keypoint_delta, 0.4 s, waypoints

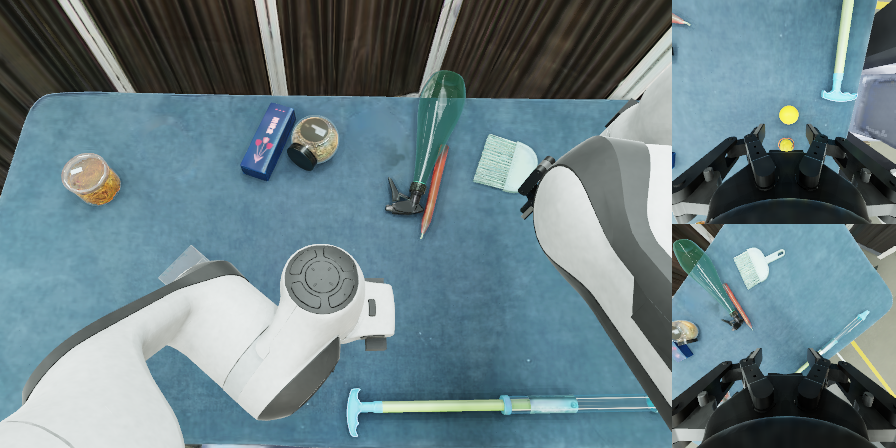R 281 542 203, 0 100 0, 71 0 -70, 70. L -12 741 107, -1 100 0, 1 0 -100, 64. Camera 844, 1 93 36, 100 -1 0

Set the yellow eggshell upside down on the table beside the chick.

R500500500503500497497500503 L495496495500499505501499496
